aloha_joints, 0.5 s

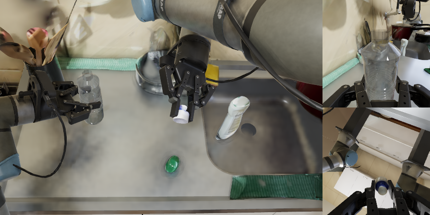R joints -65 -124 -83 -137 126 -19, 359 -114 286, -95 20 -25, -6 -89 -46, 33. L joints -69 -137 -136 27 24 64, 532 110 113, 47 -81 -34, -86 -51 0, 59. Camera -10 -26 830, 58 -7 -81, -3 -100 6
[-1.203, -2.386, -2.374, 0.468, 0.410, 1.121, 0.68, -1.130, -2.168, -1.443, -2.394, 2.200, -0.335, 0.38]

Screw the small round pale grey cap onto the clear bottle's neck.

[-1.211, -2.496, -2.499, 0.821, 0.390, 1.015, 0.22, -1.130, -2.168, -1.443, -2.394, 2.200, -0.335, 0.00]
